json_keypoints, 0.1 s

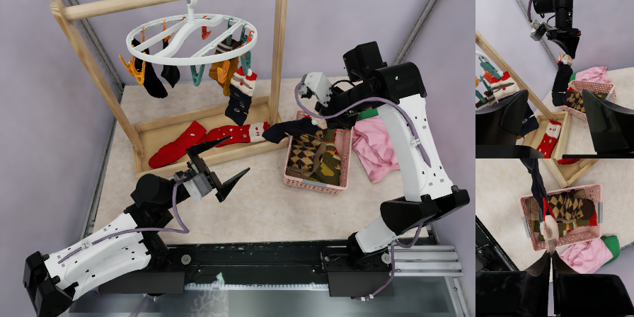R 290 -199 321, 32 39 -87, 91 -40 16, 4. L 177 48 361, 37 -87 34, -73 -49 -48, 84. Camera -158 16 955, 48 4 -88, 0 -100 -4
{"right": {"points": [252.3, -244.9, 425.2, 279.7, -193.9, 319.5, 301.2, -203.3, 323.2]}, "left": {"points": [133.5, 151.7, 320.9, 139.7, 22.0, 336.2, 214.9, 73.1, 386.2]}}

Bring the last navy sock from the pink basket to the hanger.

{"right": {"points": [233.1, -213.6, 429.2, 262.6, -153.9, 328.8, 280.5, -162.5, 331.0]}, "left": {"points": [126.6, 145.3, 327.5, 144.7, 15.9, 334.6, 208.4, 70.1, 396.5]}}
